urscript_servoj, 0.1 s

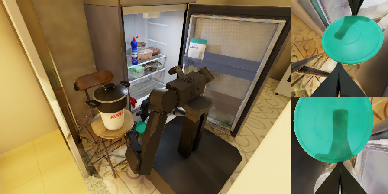R joints -33 4 52 -62 -32 55 69, 345 65 253, -19 33 -92, 98 13 -15, 0. L joints -18 -37 -12 100 10 -28 -20, 277 232 261, 55 -46 -70, -76 -63 -17, 0. Camera -443 701 1224, 63 -53 -56, -64 -77 0
servoj([-0.5711, 0.0660, 0.9128, -1.0892, -0.5613, 0.9672, 1.1982]) # right
rq_move(255) # right
servoj([-0.3200, -0.6451, -0.2094, 1.7531, 0.1735, -0.4950, -0.3534]) # left
rq_move(255) # left

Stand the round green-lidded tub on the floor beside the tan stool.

servoj([-0.5637, 0.0310, 0.9230, -1.1035, -0.5643, 0.9684, 1.1864]) # right
servoj([-0.2966, -0.6381, -0.2195, 1.7704, 0.1882, -0.5232, -0.3335]) # left
